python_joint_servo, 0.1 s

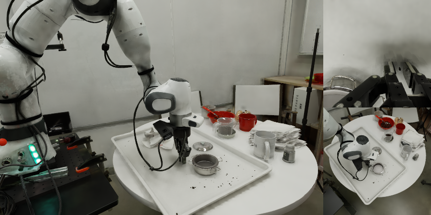R joints -17 44 -4 -120 9 164 -12, 508 -204 18, -1 0 -100, 27 96 0, 20. Camera 47 -792 485, 51 81 -29, 83 -56 -7
arm.servo_j([-0.302, 0.765, -0.062, -2.102, 0.149, 2.863, -0.208])
arm.gripper.move(0.020)

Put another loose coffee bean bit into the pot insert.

arm.servo_j([-0.307, 0.775, -0.057, -2.092, 0.153, 2.866, -0.210])
